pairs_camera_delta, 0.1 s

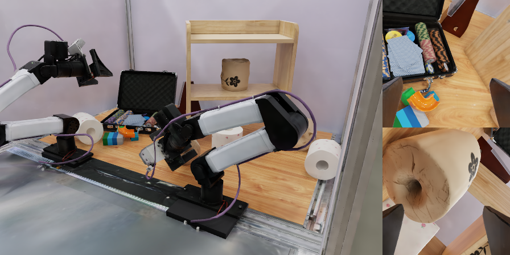R -43 54 1047, -23 24 94, -55 -83 8, 86. L -350 -199 1197, 58 -18 80, 76 -24 -60, 91. Camera 553, 0 -92 -38

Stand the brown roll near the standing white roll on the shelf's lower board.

R: position x=-12 y=-10 z=+17 rotation rx=+2.1 ry=-5.7 rz=-0.5 grip=-1 | L: position x=+0 y=+0 z=+0 rotation rx=+0.1 ry=+0.0 rz=+0.0
